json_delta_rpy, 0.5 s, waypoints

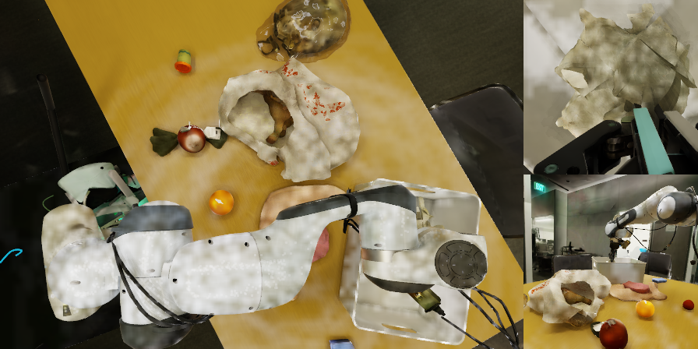R 777 -252 148, 29 -15 -95, -37 90 -25, 10. Camera 444 -5 886, 3 6 -100, 94 -35 1

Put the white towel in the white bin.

{"arm": {"position": {"x": 11.0, "y": 2.2, "z": -27.8}, "rotation": {"roll": 2.9, "pitch": 0.8, "yaw": 1.7}, "grip": 0.60}}
